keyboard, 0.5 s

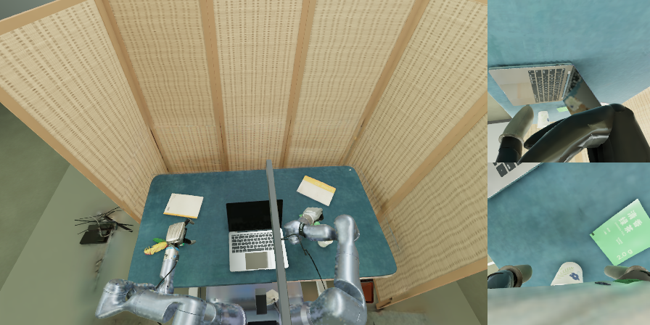R 329 1145 509, 3 98 -18, 38 16 91, 79, tips -14 79 130, -28 148 145, -33 74 91, -46 78 77, -59 77 63. L -277 1095 448, 70 67 25, -20 -15 97, 79, tips 8 88 123, 17 155 133, 34 86 85, 42 90 62, 55 91 47. Camera 1272, -2 78 63, 100 2 0

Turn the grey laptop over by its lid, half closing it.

R> a35 r7 w26 i2 q2 j20 x15 thumb 1 4 -2 index -1 -5 1 L> d39 f9 w37 k6 e2 l6 x15 thumb 0 4 -3 index 2 -5 0
